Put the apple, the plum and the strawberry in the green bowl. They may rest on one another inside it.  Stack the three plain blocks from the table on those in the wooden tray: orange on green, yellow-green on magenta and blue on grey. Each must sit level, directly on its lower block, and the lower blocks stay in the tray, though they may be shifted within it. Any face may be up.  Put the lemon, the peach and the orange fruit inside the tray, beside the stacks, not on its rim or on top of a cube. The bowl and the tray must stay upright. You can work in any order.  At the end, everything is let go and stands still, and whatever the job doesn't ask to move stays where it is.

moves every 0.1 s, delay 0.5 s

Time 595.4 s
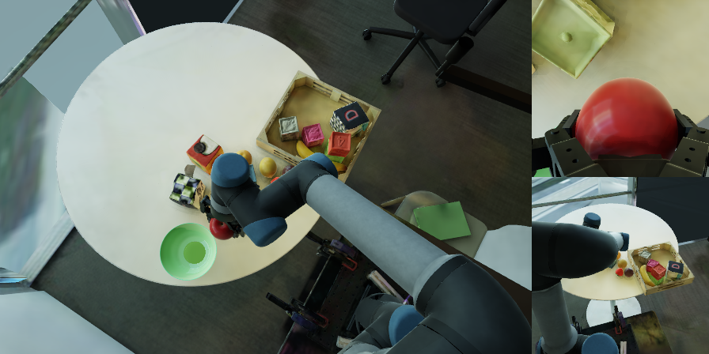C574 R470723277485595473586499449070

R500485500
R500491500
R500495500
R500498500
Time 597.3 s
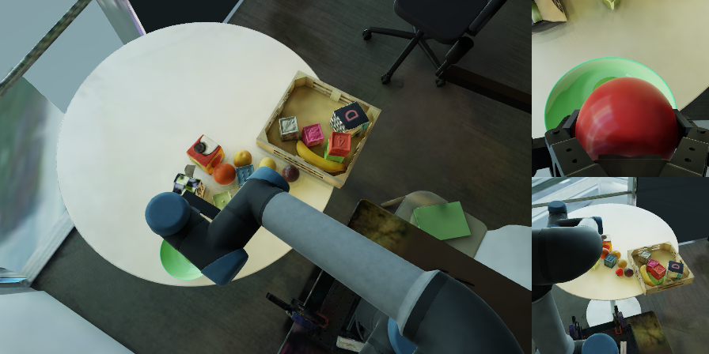C574 R452712264498600493586498449070

R500503500
R500503501
R500502501
hold
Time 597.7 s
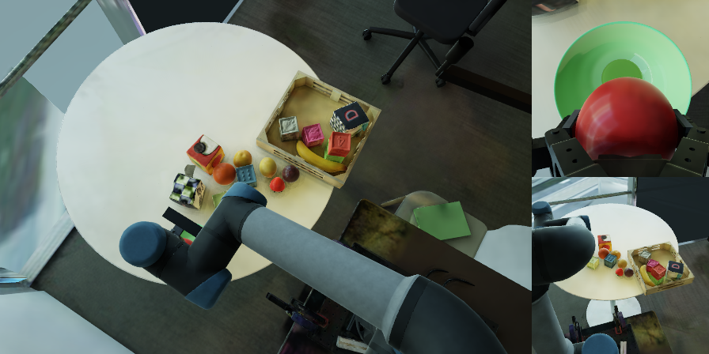C574 R446711259499600500586500449070

hold
hold
hold
hold
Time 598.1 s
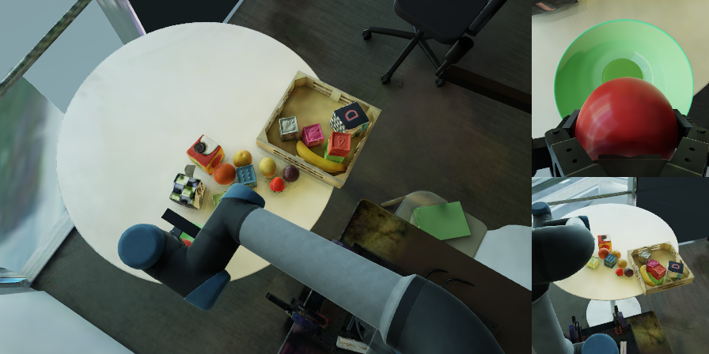C574 R446712259500600500586500448070

R500505500
R500511500
R500517500
R501522499
R501525499
R502526499
R502527499
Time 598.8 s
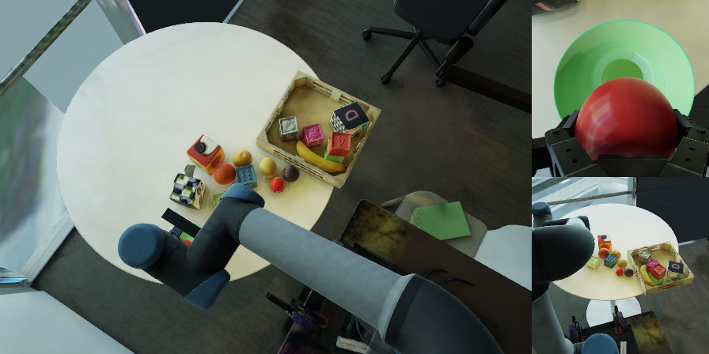C574 R446712259500600500586500448070

R502527499
R502527499
R501527499
R501527499
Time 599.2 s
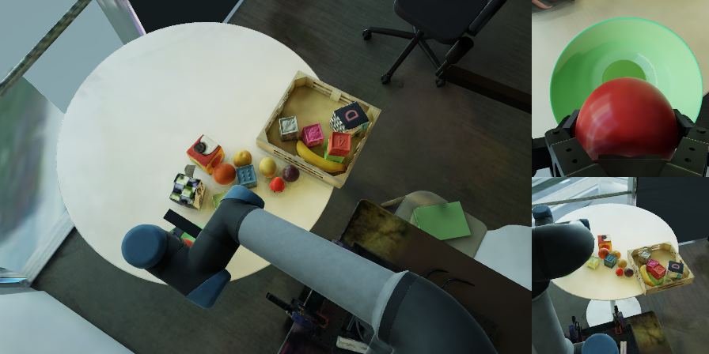C574 R446716259499600500586501448070

R501526498
R502524498
R502522498
R502516498
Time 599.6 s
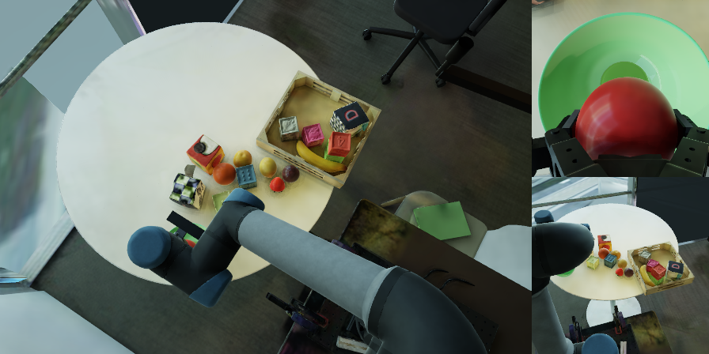C574 R446722259499600500586501448070

R502512498
R502507498500500499514
R502505498500500499512
R502503498500500499512
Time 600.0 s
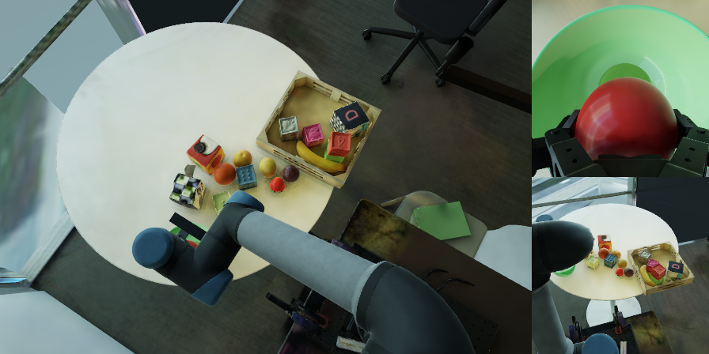C574 R446728259499600500586501448070

R502502498500500499512
R501496498500500500507
R501489499
R501483499
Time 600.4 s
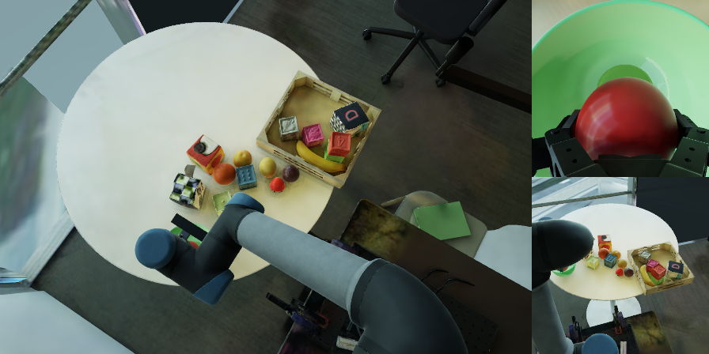C574 R446731259499600500586501448070

R500477500
R499474500
R499472501
R498476501
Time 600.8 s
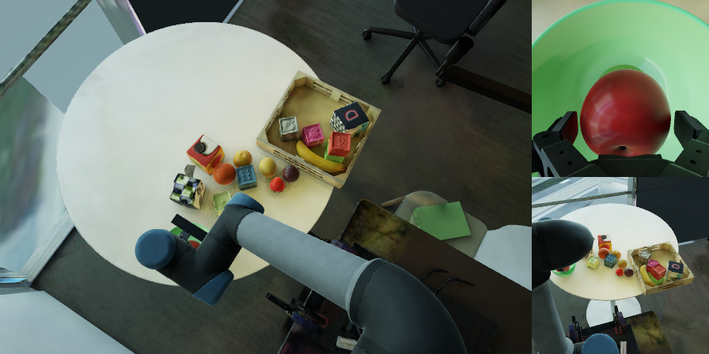C574 R446731259500600500586500448082

R498476501500500501487
R498475501500500501487
R498479501500500501487
R498483501
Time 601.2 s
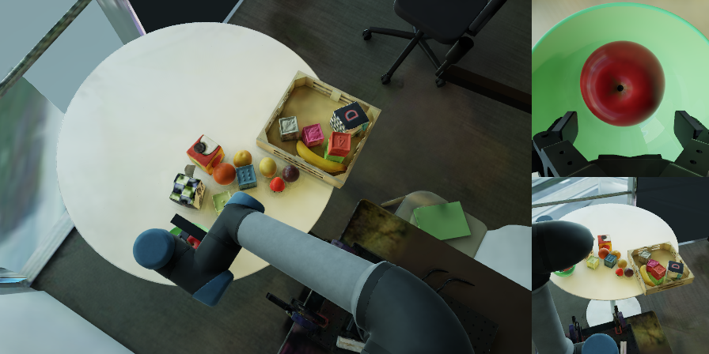C574 R447728259501600500586499448082

R498487501
R498491501
R498493501
R499496501
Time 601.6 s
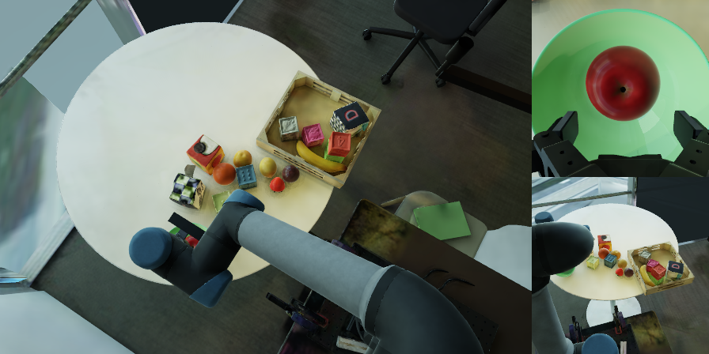C574 R447723259501600500586499448076

R499498501
hold
hold
R500502500
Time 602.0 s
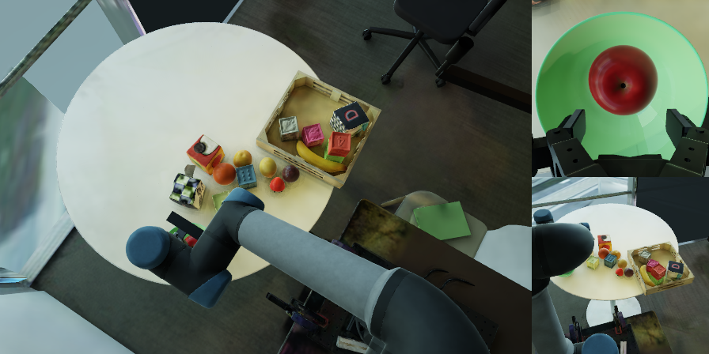C574 R446720259500600500586499448069

R500502500
R500502500
R501502500
R501502500
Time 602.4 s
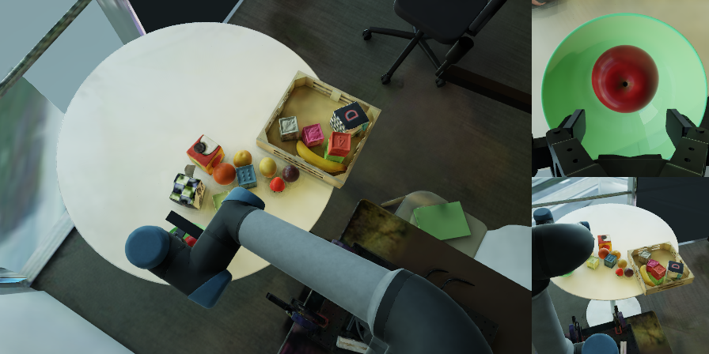C574 R446719259500600500586500448069

R501502500
R501502500
R505502512500506499500
R518501542500521499500
R536499578500540499500
R555497609500557500500
R549497593500549500500
R556495594500551500500
R549495576500542500500
R536495554500531500500
R524496534500520500500
R513496518500511500500
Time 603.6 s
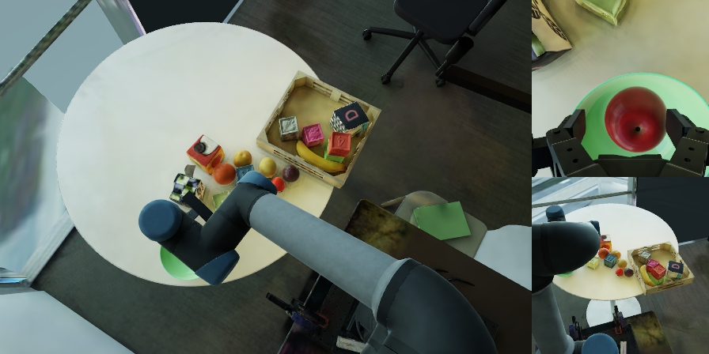C574 R453719275500600500569500427069

R507496509500505500500
R503496504
R501496502
R500496501
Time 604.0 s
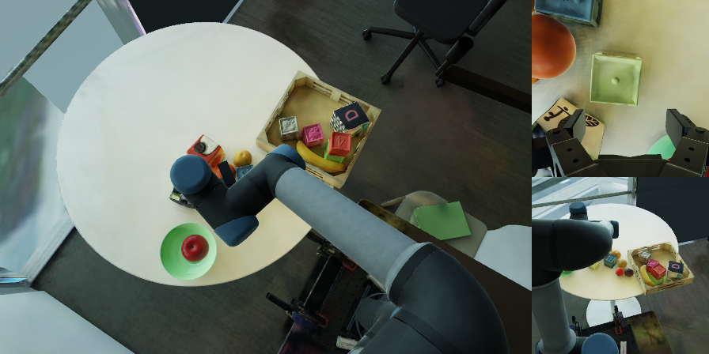C574 R464719294500600500538500408069

R499497501
R499498500
hold
hold
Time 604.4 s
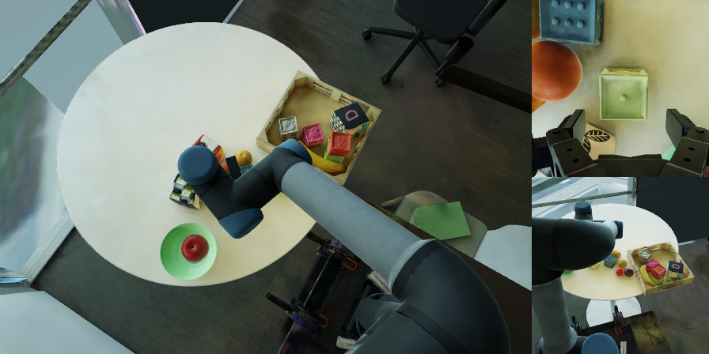C574 R467719297501600499532499405069

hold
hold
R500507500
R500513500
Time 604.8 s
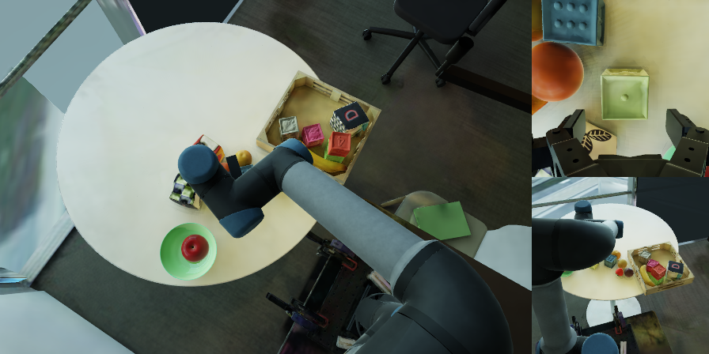C574 R467718297500600500532500405069

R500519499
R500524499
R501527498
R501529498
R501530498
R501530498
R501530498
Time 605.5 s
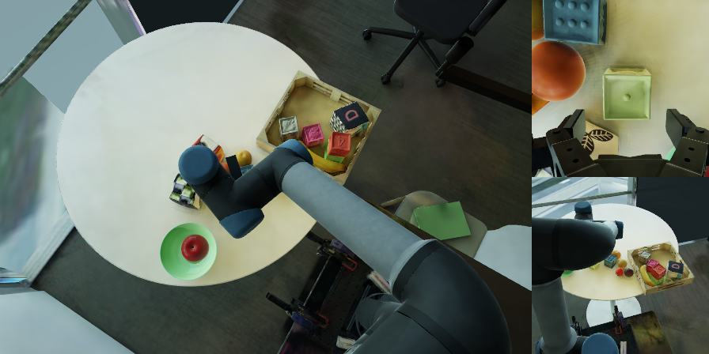C574 R467719298500600500532500405069

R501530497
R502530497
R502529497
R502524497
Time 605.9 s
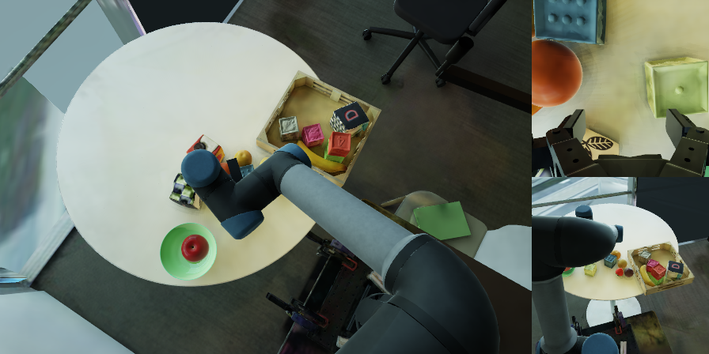C574 R466725298500600500532501405069

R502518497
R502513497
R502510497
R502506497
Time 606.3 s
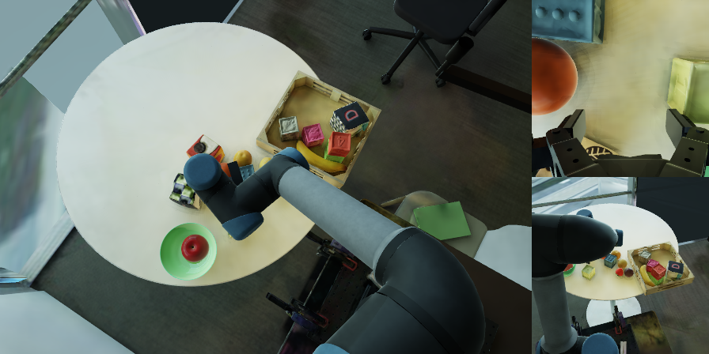C574 R466730298499600501532501405069

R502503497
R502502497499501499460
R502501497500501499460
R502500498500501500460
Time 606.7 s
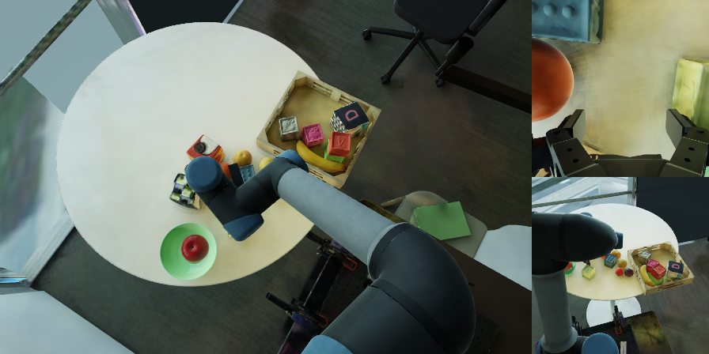C574 R466734298499600501532501405069

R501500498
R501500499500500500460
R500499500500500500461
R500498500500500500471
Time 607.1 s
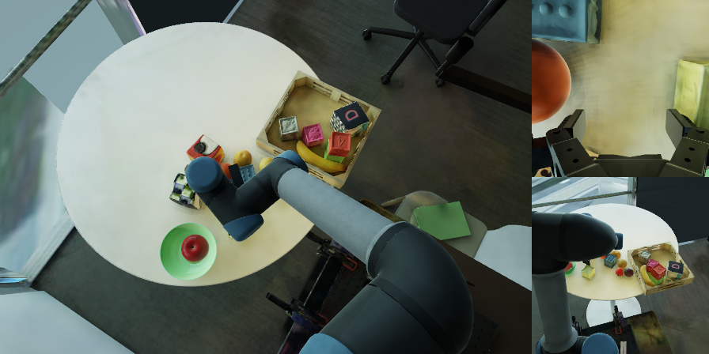C574 R466735298500600500532500405069

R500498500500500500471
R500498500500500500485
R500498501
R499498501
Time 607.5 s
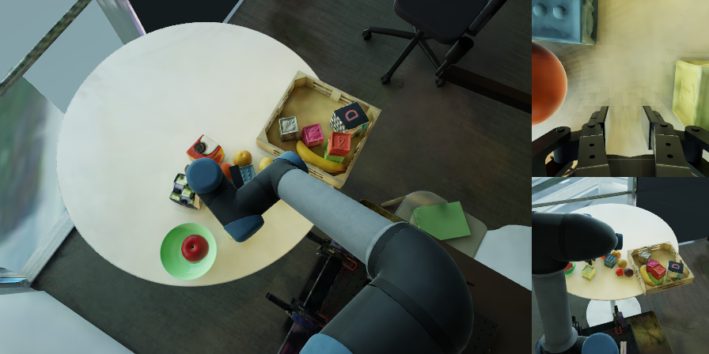C574 R467735297500600500531500405029

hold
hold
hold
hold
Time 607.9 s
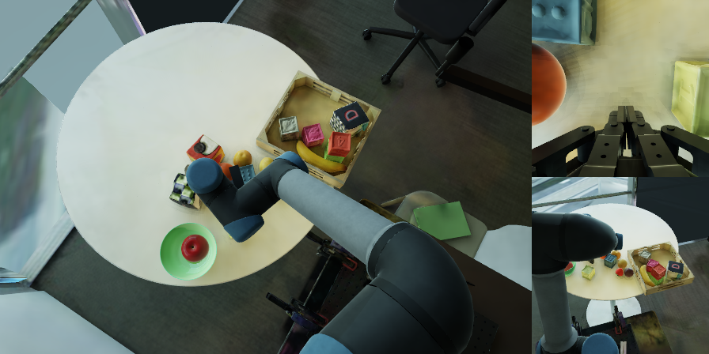C574 R467735297500600500531500405001

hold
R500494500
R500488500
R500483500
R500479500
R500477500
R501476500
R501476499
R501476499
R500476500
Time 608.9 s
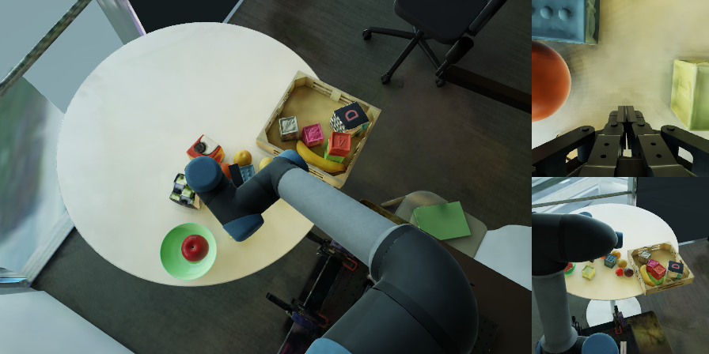C574 R467732297500600500531500405001

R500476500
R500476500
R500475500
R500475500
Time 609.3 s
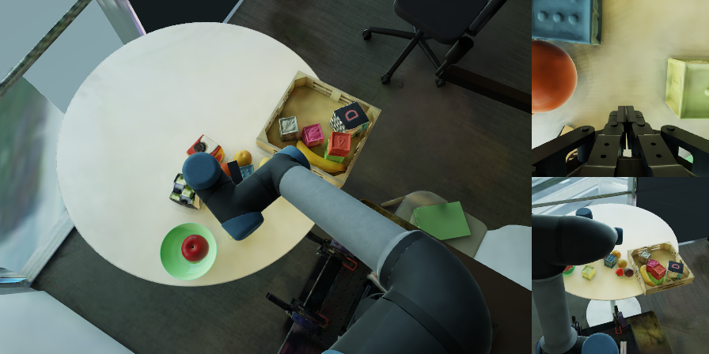C574 R467727297500600500531500405001

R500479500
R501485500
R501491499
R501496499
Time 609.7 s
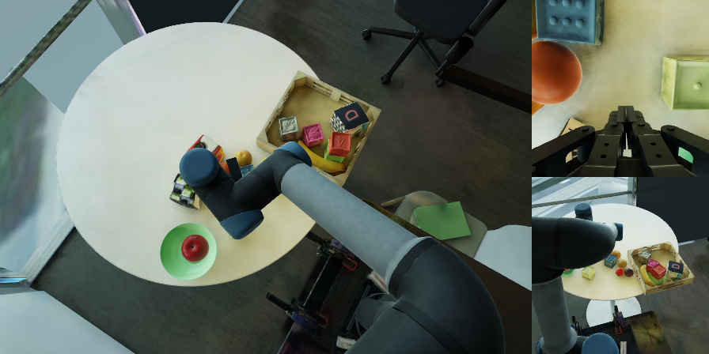C574 R467721297500600500531500405001

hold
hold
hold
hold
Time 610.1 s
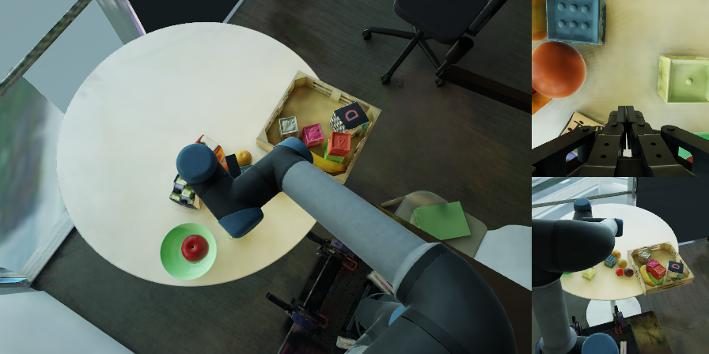C574 R467715297500600500531500405001

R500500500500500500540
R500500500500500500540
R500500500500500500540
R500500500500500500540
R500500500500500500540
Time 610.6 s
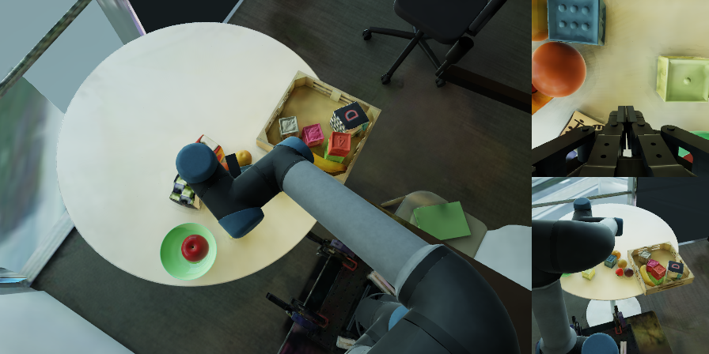C574 R467715297500600500531500405001

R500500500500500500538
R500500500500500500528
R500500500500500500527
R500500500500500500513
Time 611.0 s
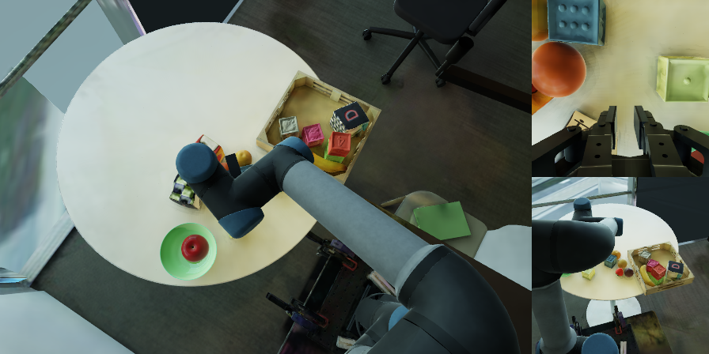C574 R467715297500600500531500405024

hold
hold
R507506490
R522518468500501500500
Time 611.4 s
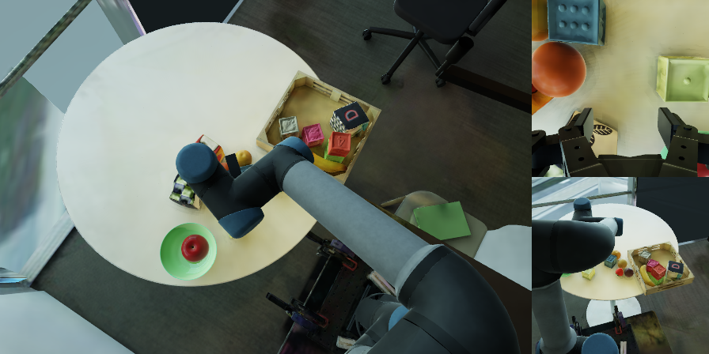C574 R467715297500600500531500405062

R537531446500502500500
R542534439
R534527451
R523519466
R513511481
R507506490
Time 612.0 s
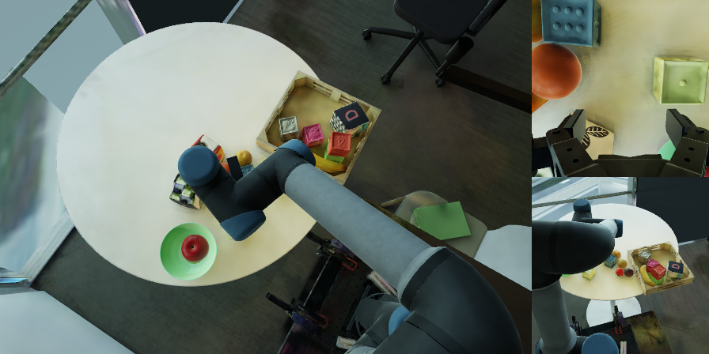C574 R469716294500600500531500405069

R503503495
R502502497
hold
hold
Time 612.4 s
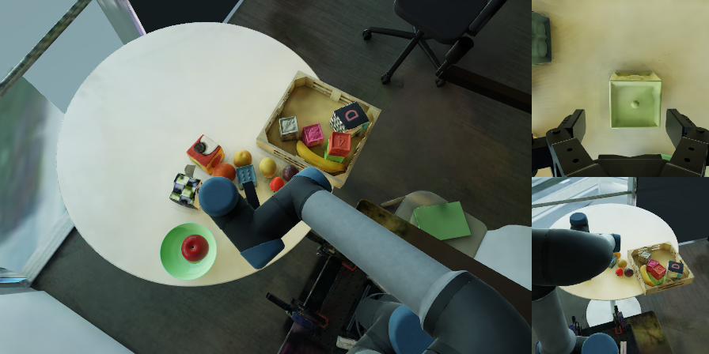C574 R477723282500600500530500405069

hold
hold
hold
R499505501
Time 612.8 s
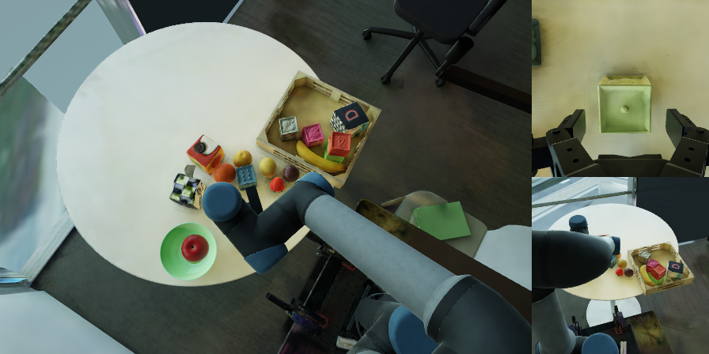C574 R478724281500600500530500405069

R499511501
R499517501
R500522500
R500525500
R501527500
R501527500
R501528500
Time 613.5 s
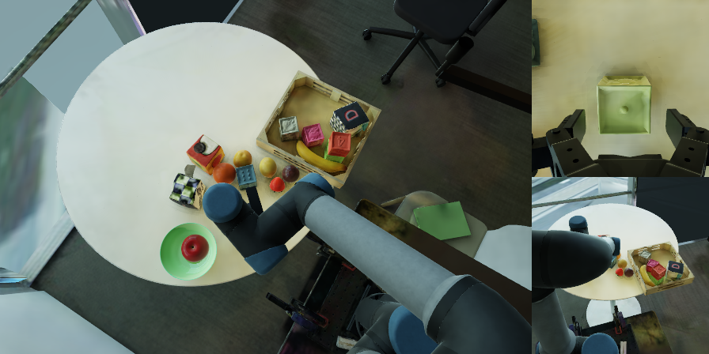C574 R478724281500600500530501405069

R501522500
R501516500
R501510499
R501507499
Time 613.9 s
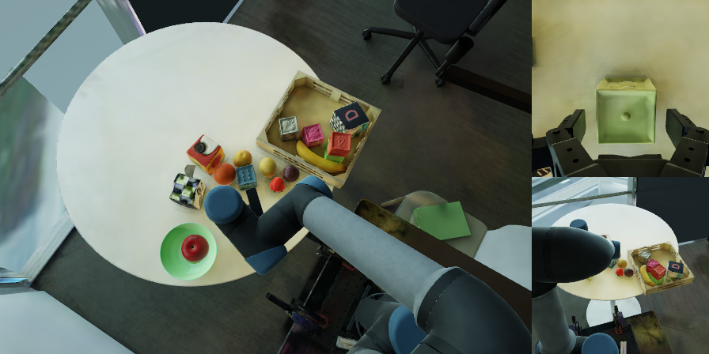C574 R478729281500600501530501405069

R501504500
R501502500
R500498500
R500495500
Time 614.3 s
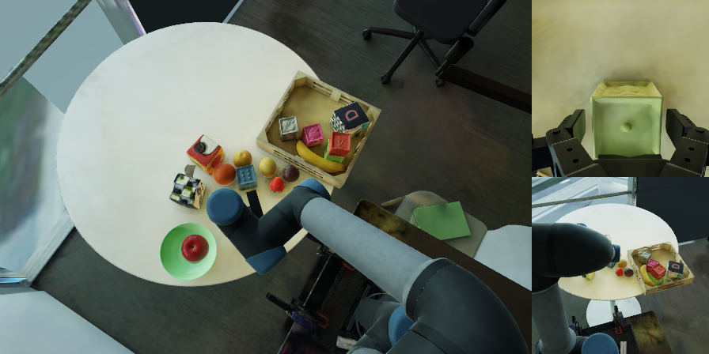C574 R478734281500600501530501405069

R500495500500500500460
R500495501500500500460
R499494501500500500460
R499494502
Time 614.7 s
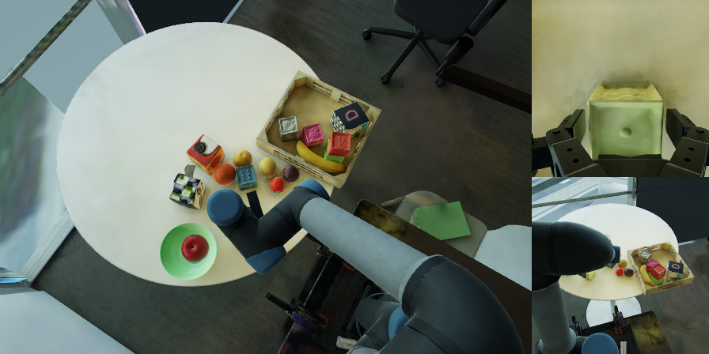C574 R478736281500600500530500405069

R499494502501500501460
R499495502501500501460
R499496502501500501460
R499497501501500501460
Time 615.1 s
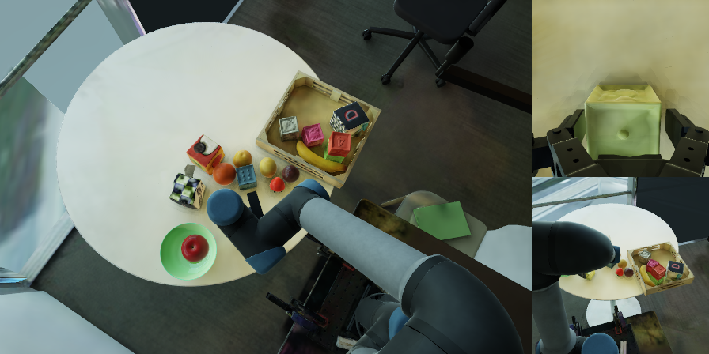C574 R478736280501600500530499405061

hold
hold
hold
hold
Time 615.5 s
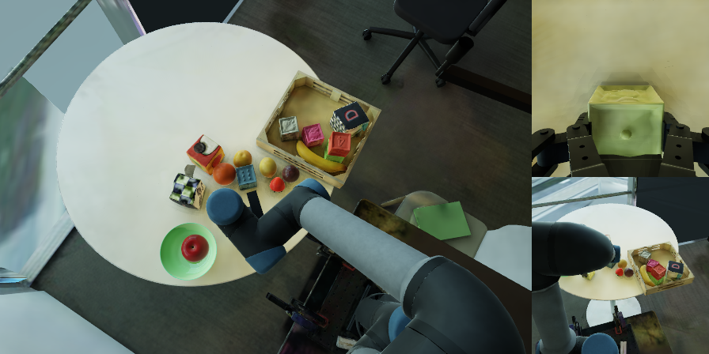C574 R478735280500600500530500405047

R501496499
R501490499
R501484499
R500479500
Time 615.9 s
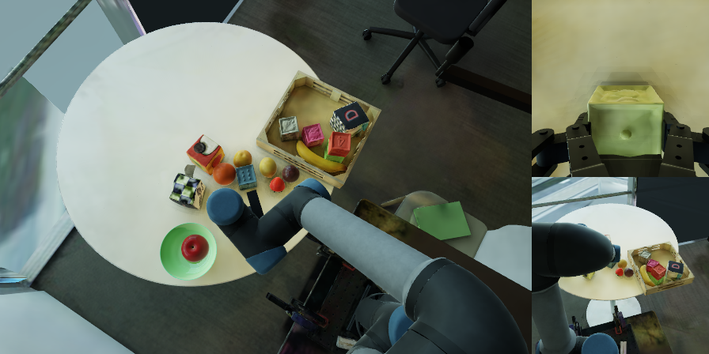C574 R478734281500600501530501405047

R500477500
R499475500
R499475500
R499474501
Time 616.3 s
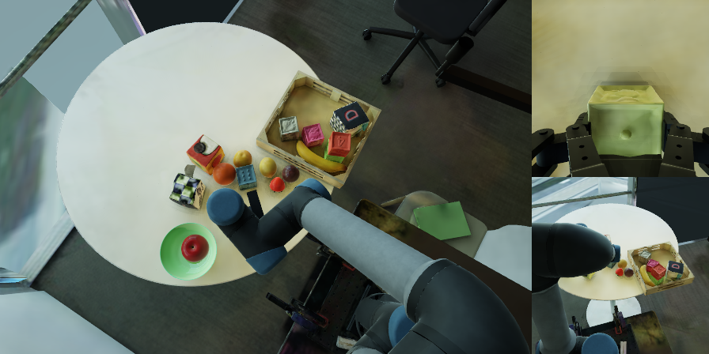C574 R478733281500600501530501405047

R499475501
R499476501
R499482500
R499488500
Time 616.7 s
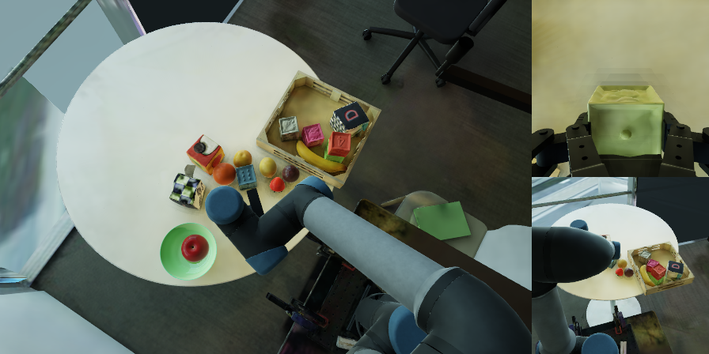C574 R478728280500600500530501405047

R499492500
R499496500
R499497501
hold
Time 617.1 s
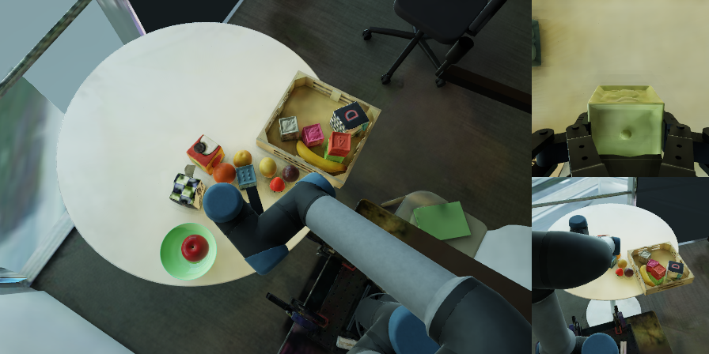C574 R478723281500600500530501405047

hold
hold
hold
hold
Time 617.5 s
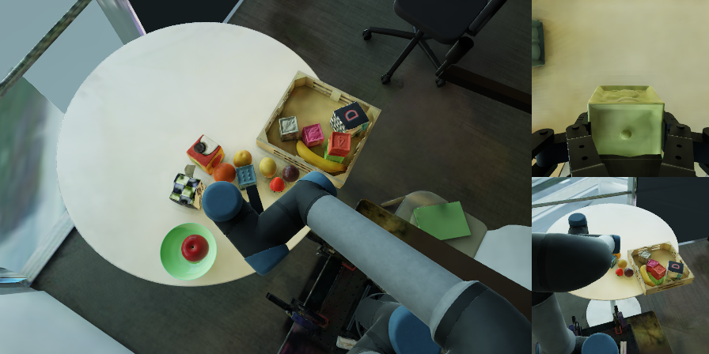C574 R478721281500600500530501405047

hold
R503500508
R512498533
R527495568
R549491606499501499490
R545493593
R566491614499502499490
R553494586
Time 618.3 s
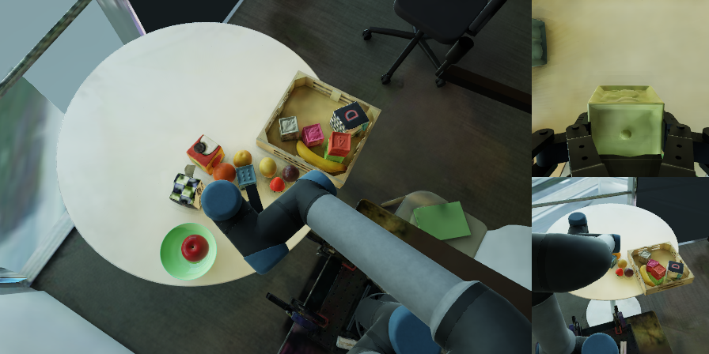C574 R478720281500600501530501405047

R576493603
R598492613500502500490
R584494592
R597493592500502500490
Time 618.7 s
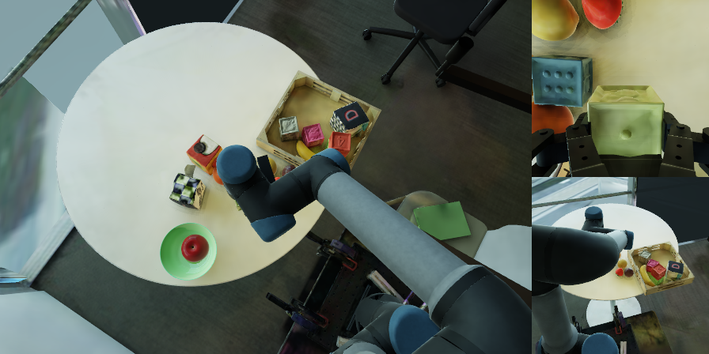C574 R486718301500600501529501404047

R596494581
R585496565
R563498546
R540500527
